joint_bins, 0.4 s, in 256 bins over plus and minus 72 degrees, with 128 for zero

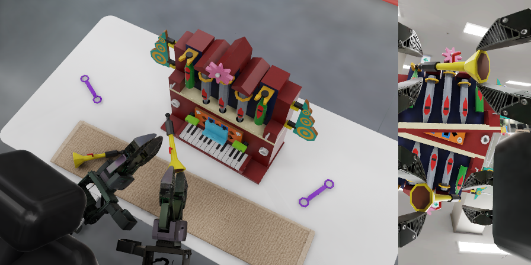R joints -16 -46 91 -119 83 69 -23, 356 -57 238, 86 41 32, -40 15 90, 44. L joints -22 40 -86 -115 -51 58 49, 404 33 243, 83 -35 43, 40 -16 -90, 35. Camera 5 -327 1204, 42 25 -87, 51 -86 0

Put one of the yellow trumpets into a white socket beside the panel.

128 128 128 128 128 128 129 84 127 127 128 128 128 128 126 90
